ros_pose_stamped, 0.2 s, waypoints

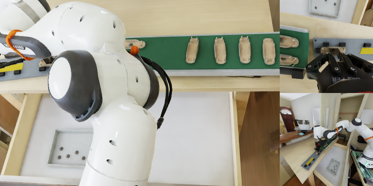R 671 154 31, 0 1 -100, 13 99 1, 22. Camera -48 -193 848, 52 6 -85, -17 -97 -17
pose: {position: {x: 0.6713, y: 0.1540, z: 0.0305}, orientation: {x: -0.067, y: -0.998, z: -0.003, w: 0.002}}
gripper: {position: 0.0223}

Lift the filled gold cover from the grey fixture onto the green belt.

pose: {position: {x: 0.6713, y: 0.1540, z: 0.0585}, orientation: {x: 0.003, y: -1.000, z: -0.001, w: 0.000}}
gripper: {position: 0.0221}
